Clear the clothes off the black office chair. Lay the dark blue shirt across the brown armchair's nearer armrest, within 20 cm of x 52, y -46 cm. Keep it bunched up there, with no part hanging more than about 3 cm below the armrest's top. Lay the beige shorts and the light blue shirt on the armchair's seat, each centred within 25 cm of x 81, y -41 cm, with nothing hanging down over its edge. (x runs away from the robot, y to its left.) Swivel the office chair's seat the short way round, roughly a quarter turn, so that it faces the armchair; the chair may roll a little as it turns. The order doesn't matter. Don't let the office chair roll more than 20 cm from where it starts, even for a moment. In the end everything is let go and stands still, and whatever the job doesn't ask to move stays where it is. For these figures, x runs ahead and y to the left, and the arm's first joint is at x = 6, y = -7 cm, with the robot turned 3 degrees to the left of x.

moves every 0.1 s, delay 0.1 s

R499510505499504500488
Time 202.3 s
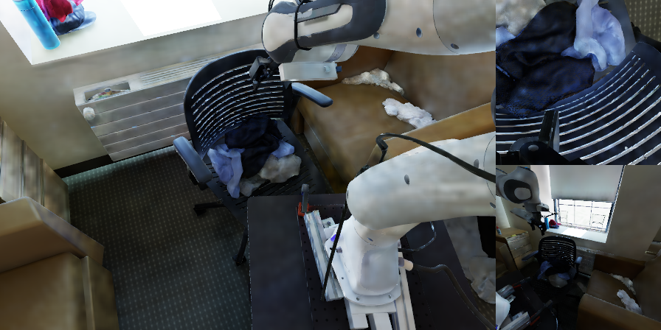C558 R514654411474596511407478472088e580545305

R497520510499509501488
R494543523498520502491
R490563534496529503500
R488580542494535503500
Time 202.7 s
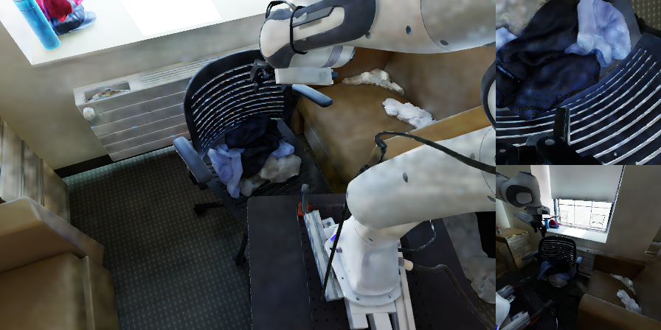C558 R513659414474596514404477482076e577545311

R487590547493538503500
R484594552493539504500
R482594555493540504500
R480594556493541505500
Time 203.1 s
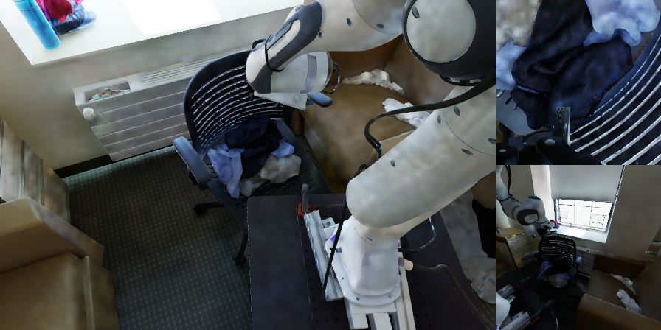C558 R511683424478596518405474519076e564546336

R480595557493541505500
R480592556494540505500
R481590555495539504500
R483578550496534503500
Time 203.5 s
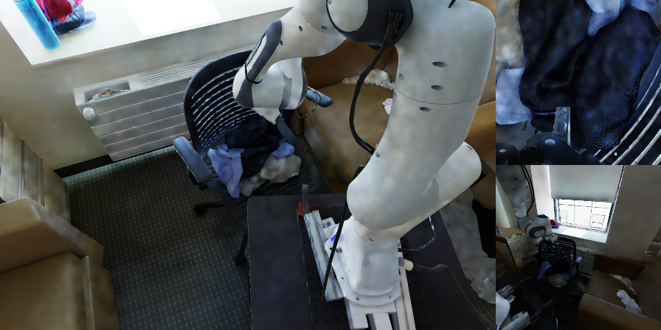C558 R508709437481596519421474556076e551560364

R485567544497530503500
R488549536499522502500
R491534529500517502500
R493519521501511502500
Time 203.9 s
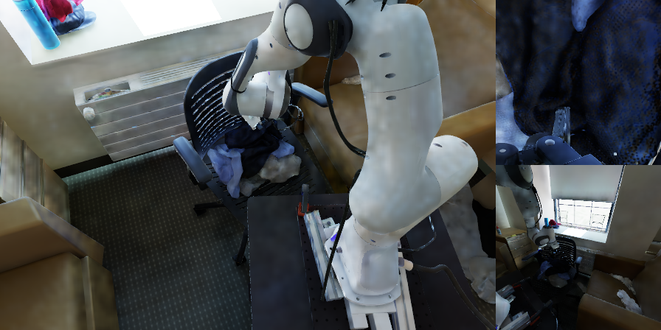C558 R504728447485597519440475576076e540576377

R495508514501507501500
R497502510501504501500
R498499507501503500500
R499499505
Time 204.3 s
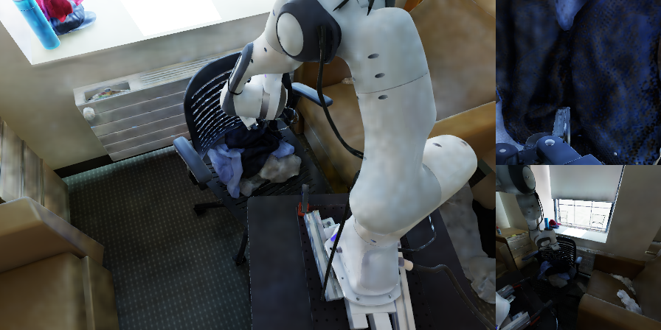C558 R503732450485597520444475579076e538580379

R499500504
R499501503
R499501502
hold
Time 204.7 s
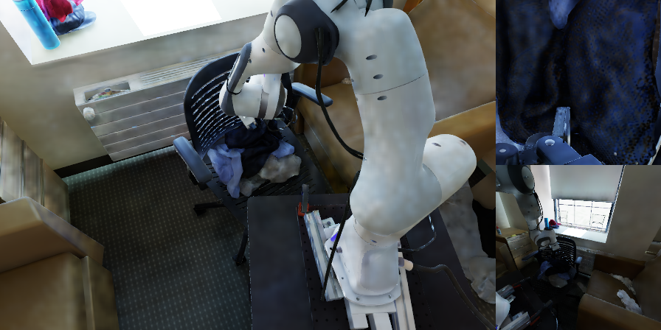C558 R503732451486597521446474580076e537581379

hold
hold
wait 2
R498513503
R495526506
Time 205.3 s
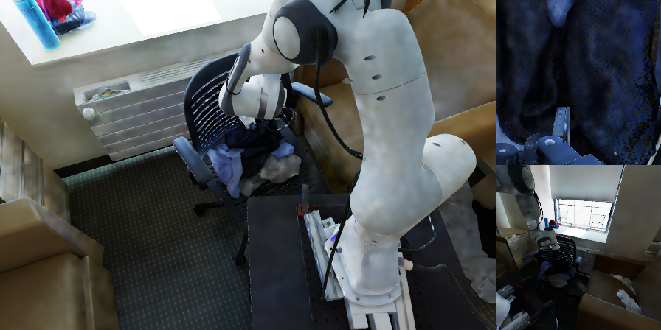C558 R503732451486597522446474580076e536582379

R492548512
R488565517499500501500
R488566519
R489561519
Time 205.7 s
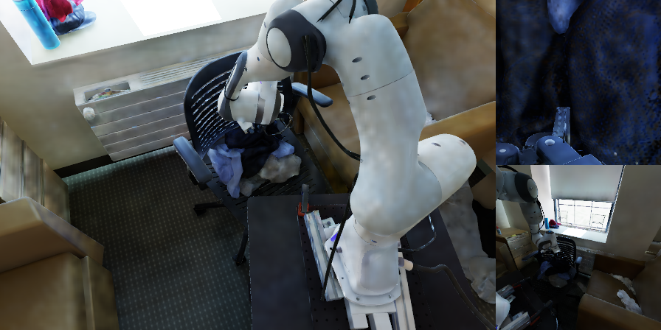C558 R501743453487597520446476581076e534590383

R491549517
R492538514
R494531511502499502500
R495528509502499502500
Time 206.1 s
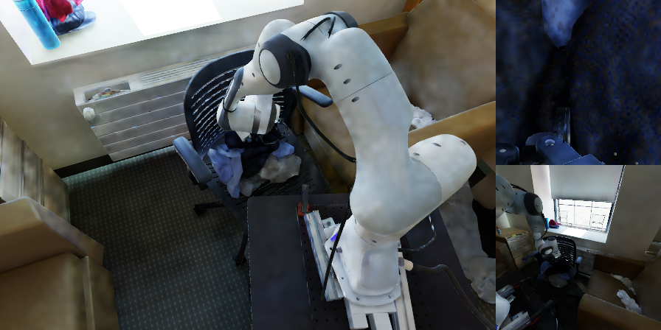C558 R500758456487597519447477582076e531605388

R496528507
R497528506
R498529503
R500532500
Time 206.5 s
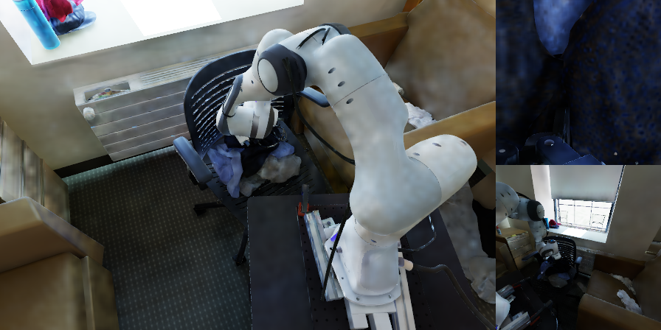C558 R498764458486597521448475581076e531612389

R502529497
R503525494
R504521492498498500460
R505518490498498500460
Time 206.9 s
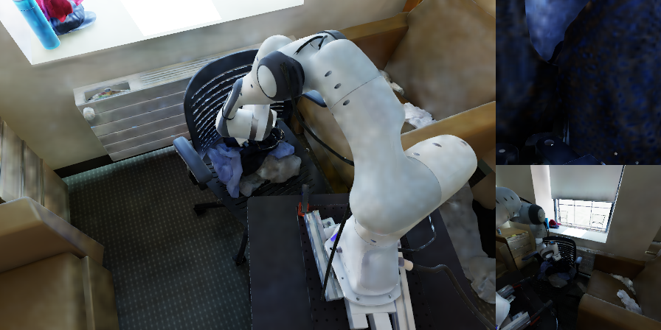C558 R497768460486596523448473581075e531616390

R505517488497498500460
R508519484496498500460
R509522481496498499460
R510523479495498499460
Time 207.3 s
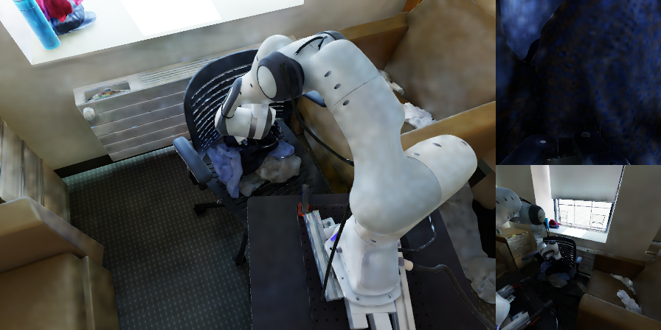C558 R496766463485596525449470581040e531616390

R512524477495498499466
R512524477494498499469
R512525477494498499470
R512525476494498499471
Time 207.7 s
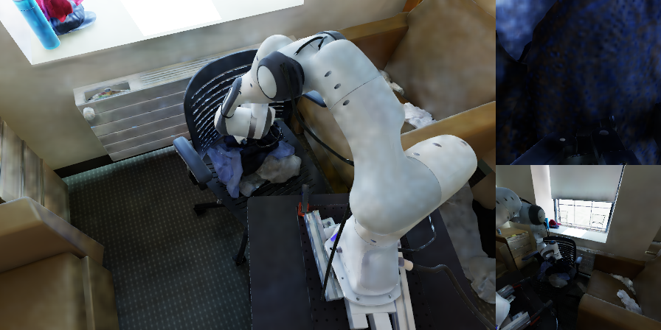C558 R495766463485595526449470580029e531616390

R512525476494498499472
R512525476494498499490
R512525476494498499490
R512525476494498499490
R512525476494498499490
R512525476494498499490
R512525476494498499490
R512525476494498499490
R512525476494498499490
R512525476494498499490
R512525476494498499490
R512525476494498499490
R512525476494498499490
R513513475494498499490
R514502475494498499490
R515477472494498499490
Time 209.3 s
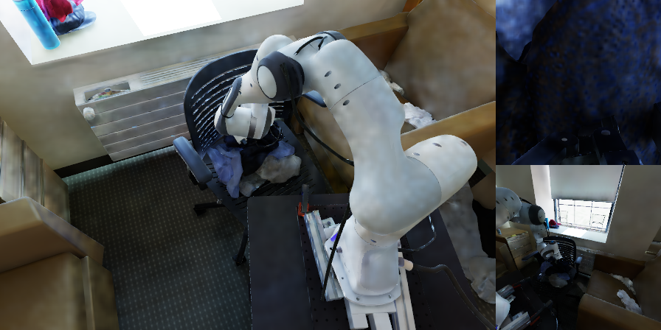C558 R495766463485595526449470580027e531615390

R517453470494498499490
R518430469495498499476
R517411471495498499479
R517399473496498500483
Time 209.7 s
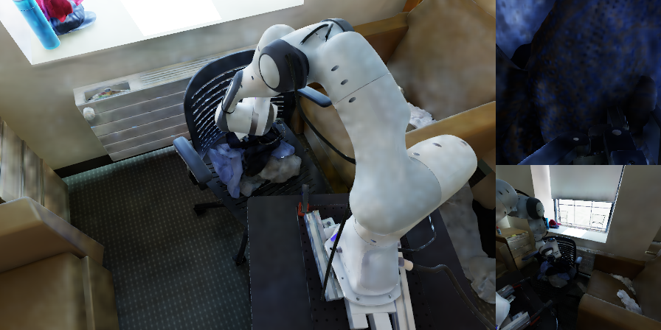C558 R498756460485596524448472581016e532605388

R516393472496498500485
R516393469497498500486
R517395466497498499489
R517397465498499500490
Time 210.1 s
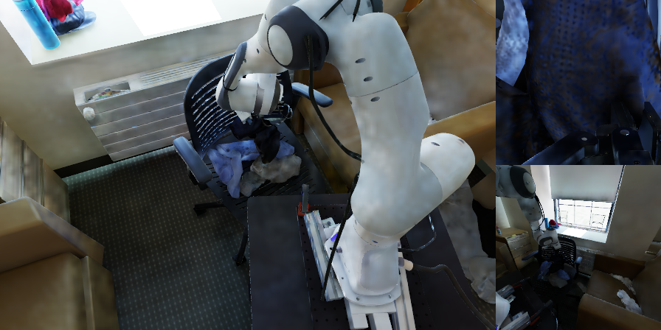C558 R500729458485596523447473581010e535582378

R517399464498499500490
R518405464497499500490
R518411465497499500490
R517425467497499500490
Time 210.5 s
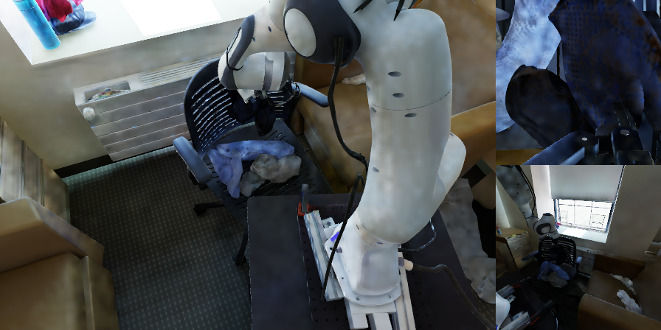C558 R503701454486596523447473580010e540563361

R516436469
R513454473
R511466477
R508480482
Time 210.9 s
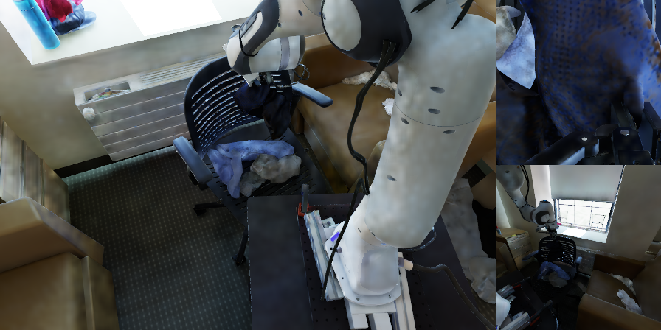C558 R505683449486596522447474581010e550553350

R506489485
R505494488
R505495490
R504495491
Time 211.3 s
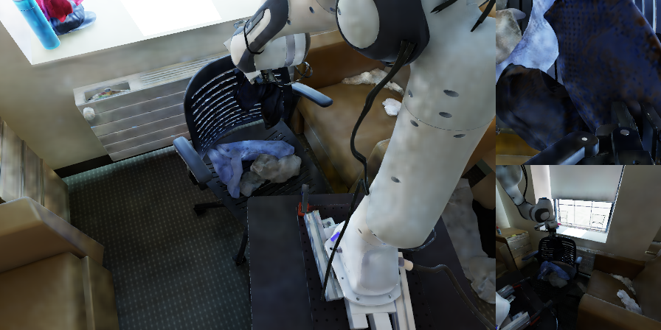C558 R506681448485597522447474581010e553551347

R504494491
R503494492
R502495494
R501496497
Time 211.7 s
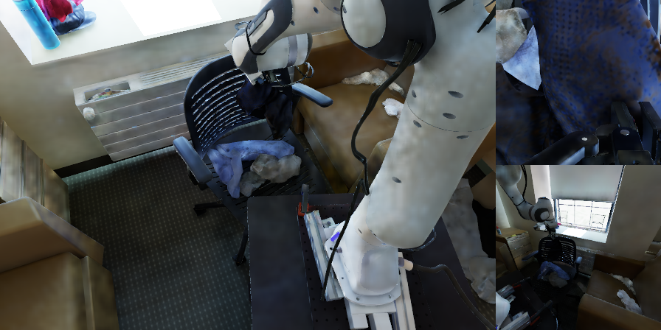C558 R507680446486597521446475581010e554550347

hold
hold
R500502501
R500502501
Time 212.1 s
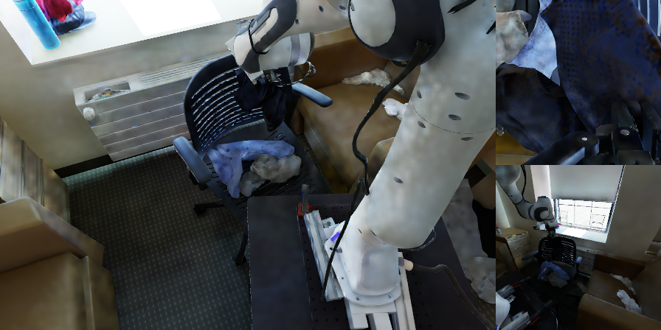C558 R507679445485597521446474580010e556549346

R500502502
R500502502
R500502502
R500502502
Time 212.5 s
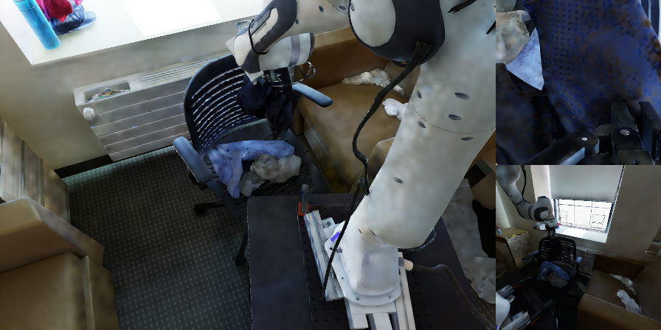C558 R507679445485597521446475580010e556549346

R500502502
R500502502
R500502502
R500501502
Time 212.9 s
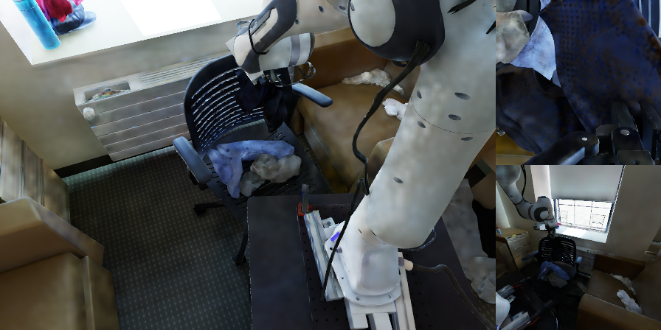C558 R507679445485597521446475580010e556549346

R500501502
R499500503
R499499503
R499499503
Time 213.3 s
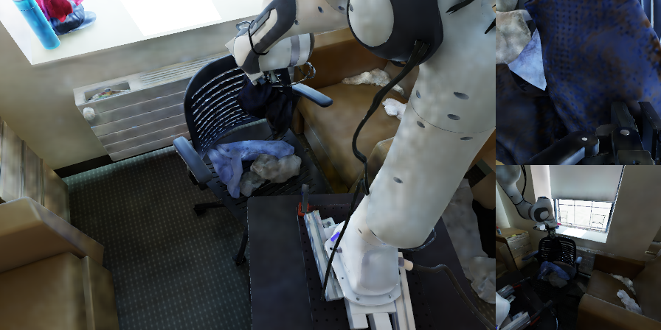C558 R508680445485597520446475580010e556550346

R499499503
R500500502
R500500501
hold
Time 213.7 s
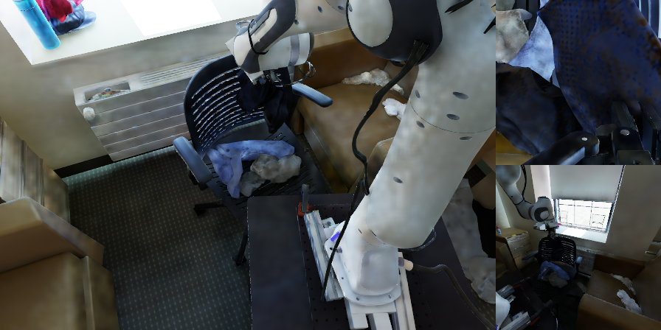C558 R507679445485597521446475580010e555550346

hold
hold
hold
hold
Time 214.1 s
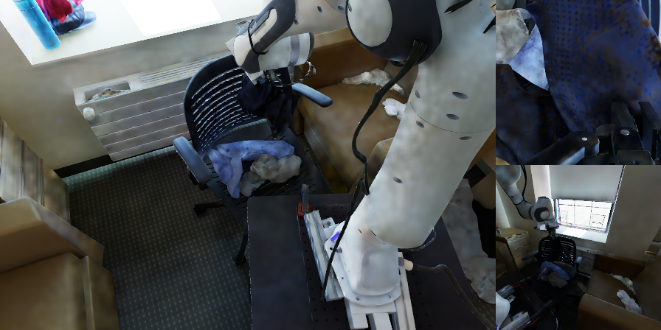C558 R508679445486597521446475581010e555550346

hold
hold
hold
hold
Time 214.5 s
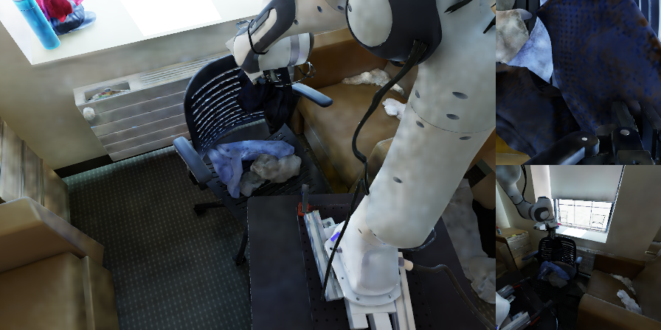C558 R507679445485597521446475580010e555550346

hold
hold
hold
hold
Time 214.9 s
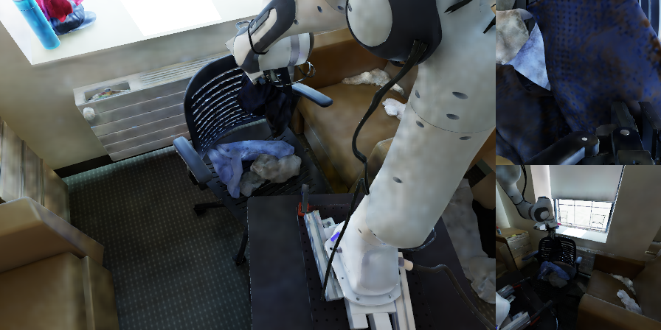C558 R507679445485597521446475580010e555550346

hold
hold
hold
hold
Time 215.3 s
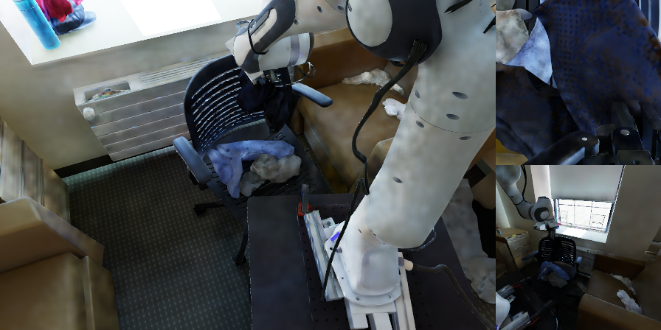C558 R507679445485597521446475580010e555550346

hold
hold
hold
hold
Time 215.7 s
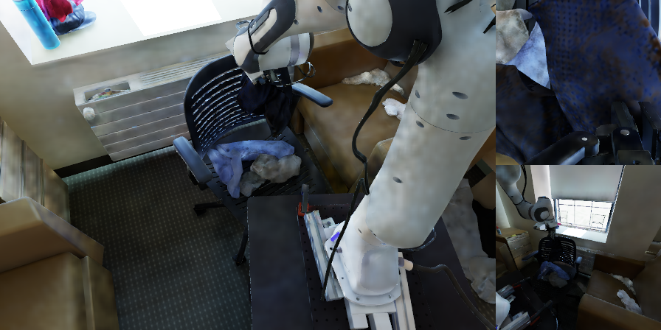C558 R507679445485597521446475580010e555550346

hold
hold
hold
hold
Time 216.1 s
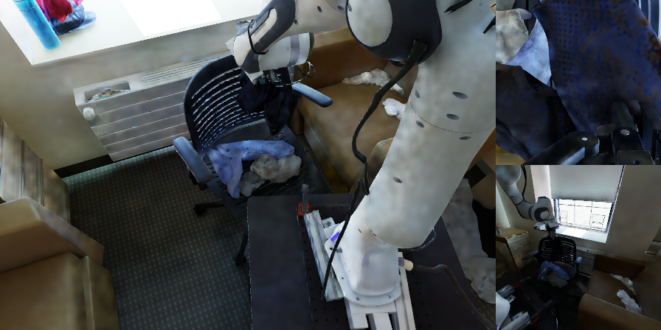C558 R507679445485597521446475580010e555550346

hold
hold
hold
hold
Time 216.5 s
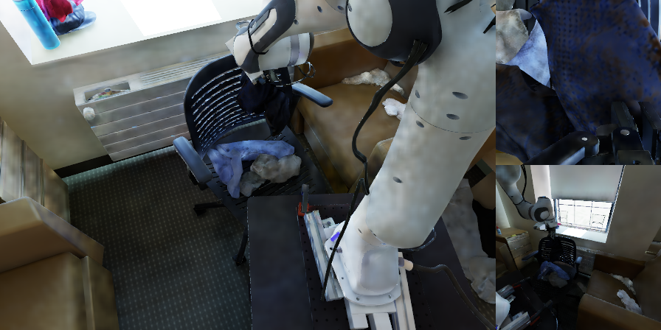C558 R507679445485597521446475581010e555550346

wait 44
R510494503500499499490
R520488506500498498490
R544474512499494496490
R564462516498492493490
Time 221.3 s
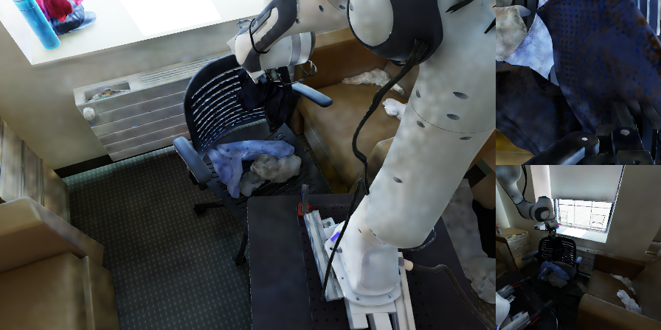C558 R510678447486597521445474580010e557549346

R580453518497490492490
R585448519497489491490
R587453521497488491490
R587459522497488490490
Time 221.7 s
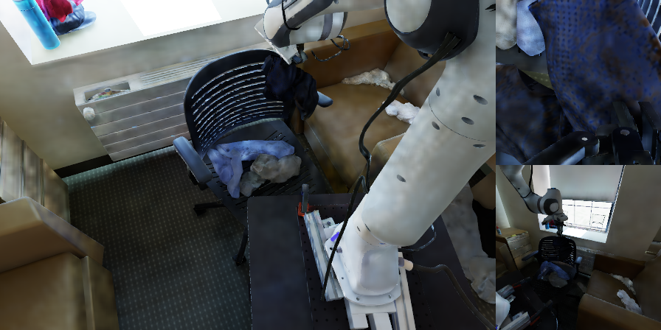C558 R532666454491598520436479574010e568547342

R589472526497487489490
R590482529497487488490
R591496533497487487490
R592506537497488486490
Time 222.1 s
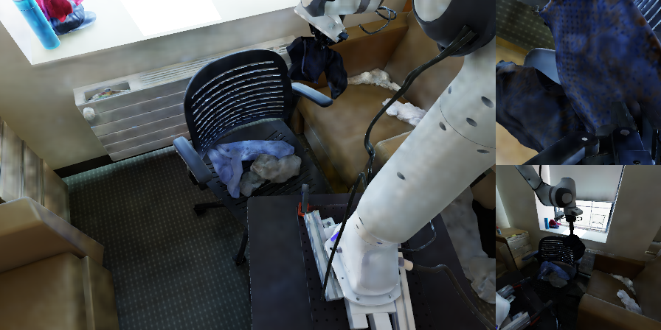C558 R558657461495598518426484565010e574546341

R591518541496488486490
R589526543496489486490
R588531546495489486490
R587533548496489486490
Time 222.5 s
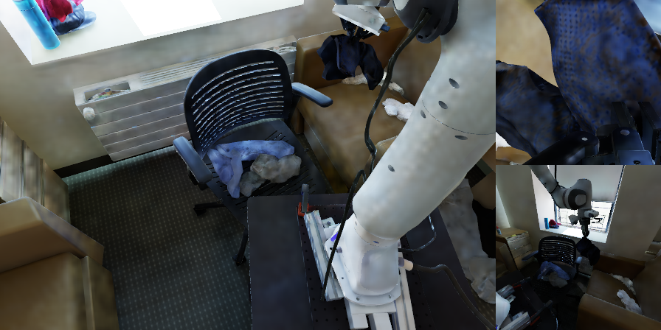C558 R585660470502598518418492556010e571549350

R587533550496488486490
R587534551496488487490
R585539551497488487490
R583545551497487487490
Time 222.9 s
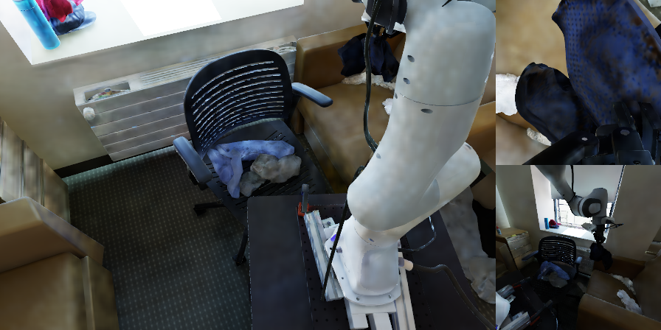C558 R611668481511598516411502546010e569557366

R575558548497488488490
R568569546498490490490
R554583541498493493490
R543592536499496495490
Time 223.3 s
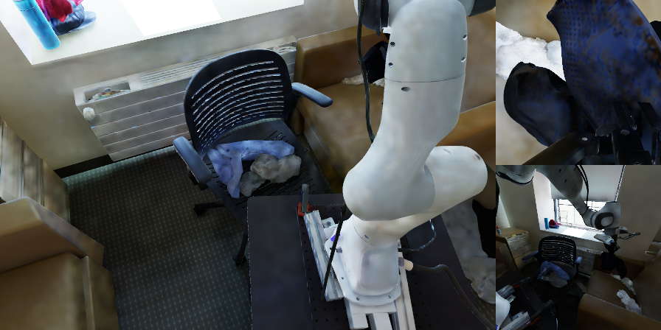C558 R633683491519597516408512537010e573571383

R529599531499497496490
R519602527500498497490
R512601524
R509598521
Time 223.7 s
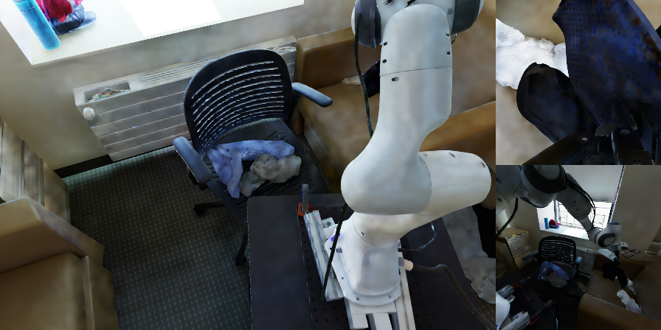C558 R641711496521597515407514535010e579590395

R509586519
R509575518
R508556517
R506542516
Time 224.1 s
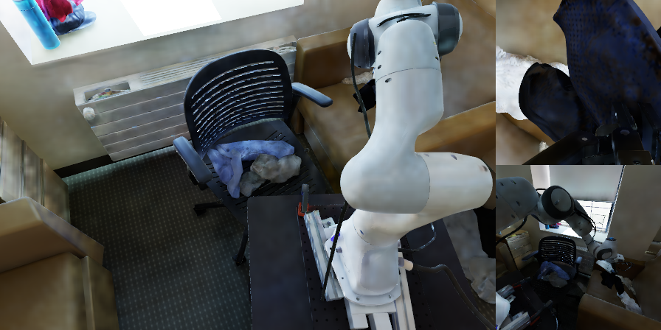C558 R642735498521597515407515534010e583608401

R504526514
R502515512
R501510509
R500508507
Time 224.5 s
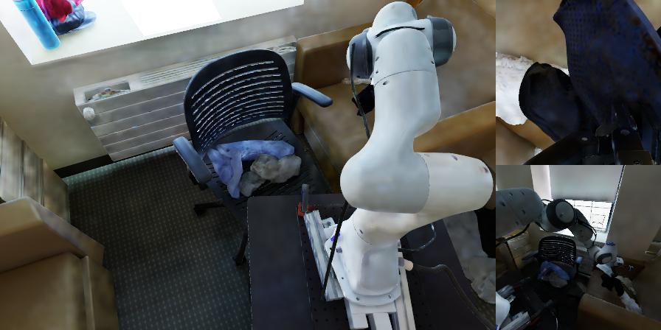C558 R643741500521596516407515533010e584616402

R500508505
R500509503
R501509502
R501507501
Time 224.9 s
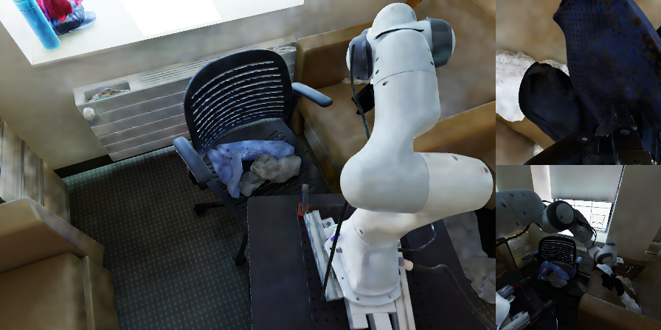C558 R643742501522596517407515533010e585617402

R501504501
hold
hold
R500497499
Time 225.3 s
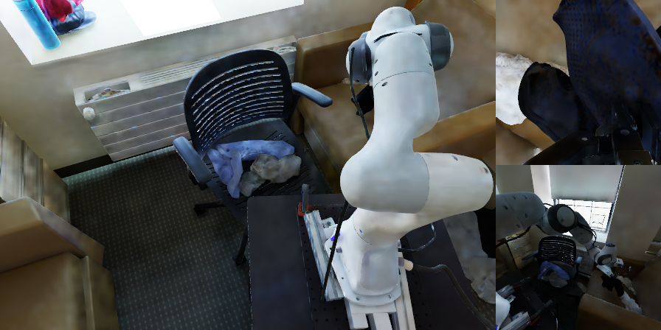C558 R644744502522596517407515534010e585619403

R500498498
R500498498
R500499497
R499499498
R499499498
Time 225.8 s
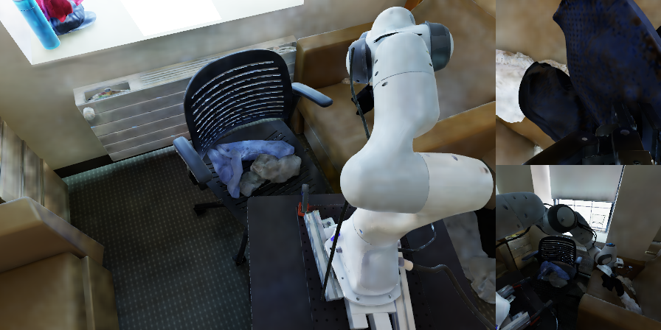C558 R644744502522596517407515534010e585619403

R499499498
R499499498
R499498498
R499498498
R499498499
R499498499
R499498499
R500499498
R500499498
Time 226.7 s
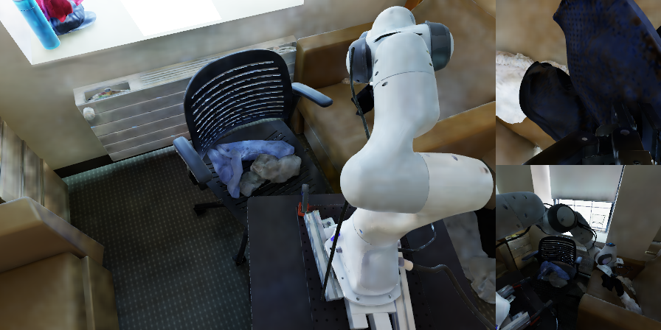C558 R644744502522596516407515534010e585619403

R500500498
hold
hold
hold
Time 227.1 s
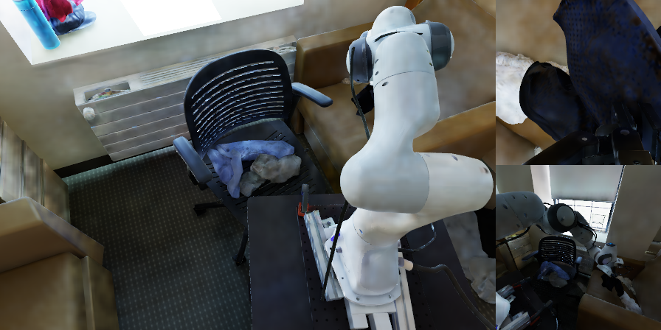C558 R644743501522596516407515534010e585619402

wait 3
R499490497499497499490
R498480493499494499490
R496457484498487497490
R494436476498480496490
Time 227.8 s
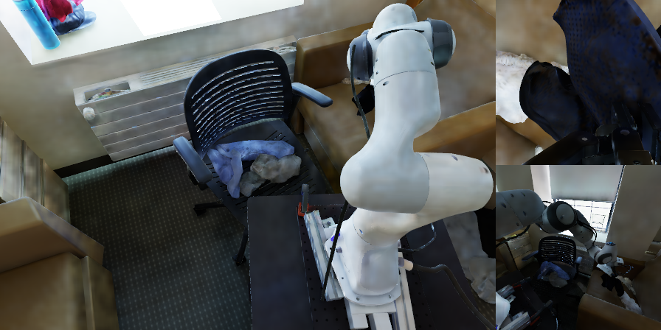C558 R644741501522596516406516531010e585615402

R492420469497476495490
R489411462496474495490
R488409456496473495490
R488410451496472495490
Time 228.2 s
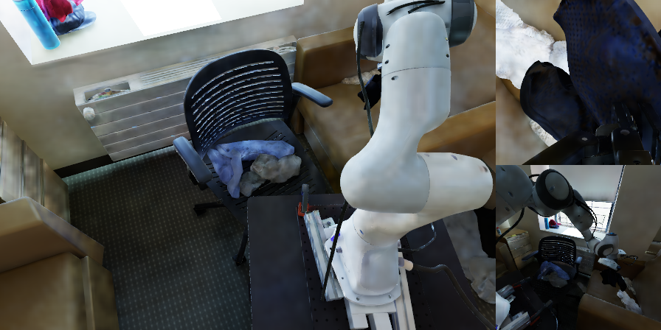C558 R643720495523596518403522510010e583595397

R490416441496470494490
R492422434496469494490
R494436423496468493490
R496447415497467493490
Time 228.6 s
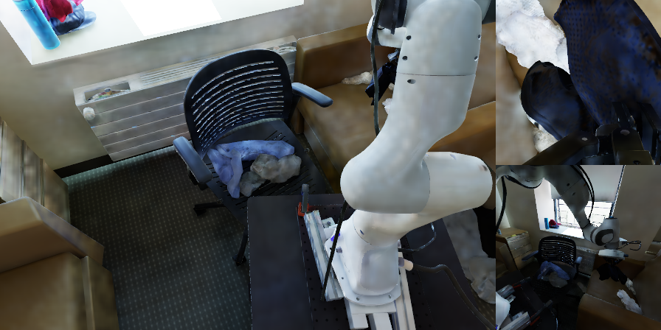C558 R641696481523595519406527480010e582571382

R497464408497468493490
R498477404498469494490
R499487407499471495490
R501493412500473495490
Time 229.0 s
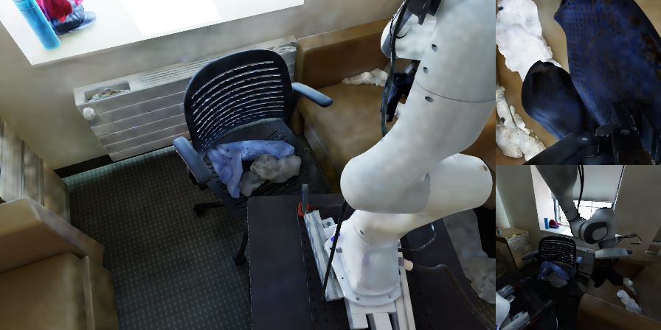C558 R640687455523595520419530450010e583555362

R503494426500477495490
R505493438501481496490
R506491458502486497490
R508490472503489497490
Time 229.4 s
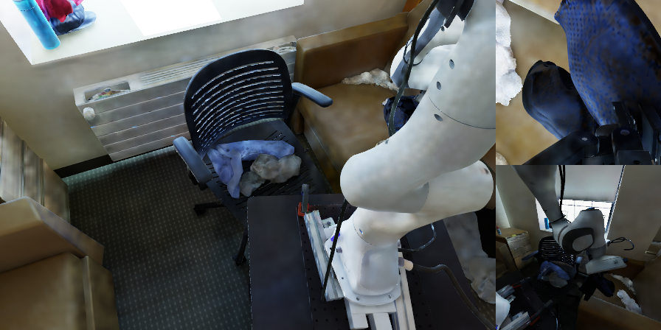C558 R639688430520595522434530431010e586548347

R511489488504494497490
R513489498504497497490
R515489504504499497490
R516490506503499497490
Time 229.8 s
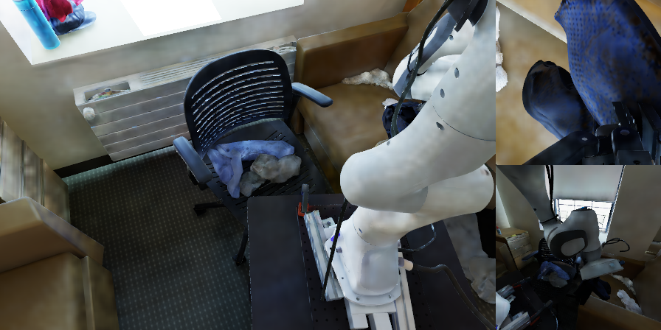C558 R637688424519595523439530427010e586547341

R517490506503500497490
R517491506503500498490
R516492505503501498490
R512494505
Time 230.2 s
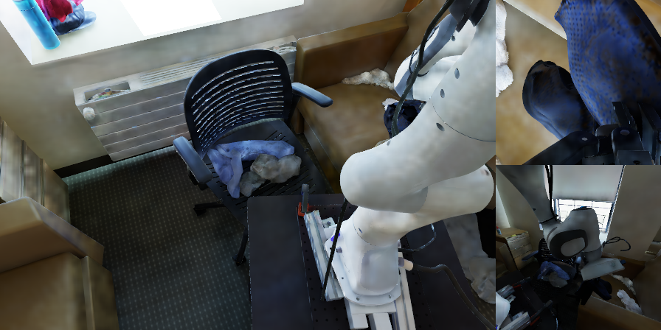C558 R639687424520595525440532427010e586547340

R507496504
R502499503
R500500502
R499502501
